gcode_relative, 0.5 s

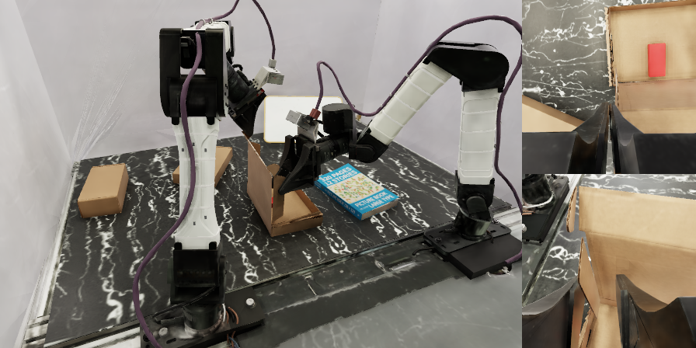R 193 84 131, -18 98 -10, 98 18 -3, 30. L 369 86 192, -4 -60 -80, -100 10 -2, 0. Camera -352 336 506, 80 -31 -51, -36 -93 0

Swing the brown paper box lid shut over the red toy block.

T1 G91 G1 X0.0 Y0.0 Z0.0 A0.0 B0.0 C0.0 S55.2
T2 G91 G1 X-1.7 Y1.1 Z0.5 A-0.1 B0.5 C0.0 S34.0
